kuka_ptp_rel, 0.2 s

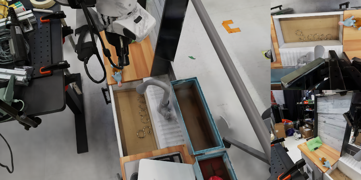R joints -21 25 0 -116 -2 143 -18, 570 -214 448, 2 -2 -100, 2 100 -2, 0. Camera 549 -570 959, 7 45 -89, 99 -16 0

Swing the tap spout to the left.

PTP_REL {A1 -2.16, A2 3.83, A3 0.38, A4 3.78, A5 1.40, A6 0.72, A7 -3.88}
GRIP(0.1)
